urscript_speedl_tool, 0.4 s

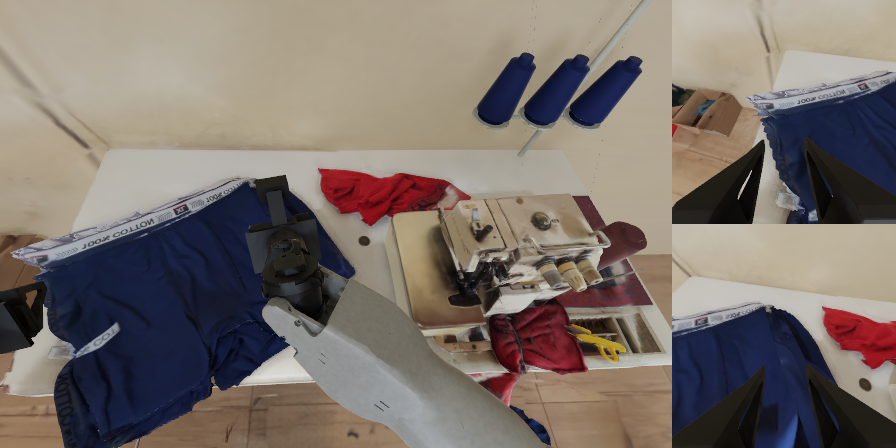R -68 457 270, -21 61 76, 96 0 27, 48. L -425 449 138, -22 60 77, 96 0 27, 47. Base. Camera 573, 5 85 52, 100 -6 0

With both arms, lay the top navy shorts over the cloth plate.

speedl(in_tool([-0.016, -0.034, 0.011, 0.30, 0.01, -0.13]), a=5) # right
rq_move(121) # right
speedl(in_tool([-0.005, -0.006, 0.004, 0.03, 0.01, -0.04]), a=5) # left
rq_move(122) # left
set_base([0.001, 0.000, 0.001])
